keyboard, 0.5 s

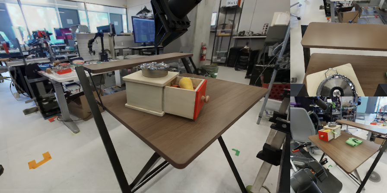R 49 22 465, -56 55 62, 74 0 67, 34. Camera 234, -1 39 92, 100 3 0

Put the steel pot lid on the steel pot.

> d61 r3 s34 k4 l3 z9
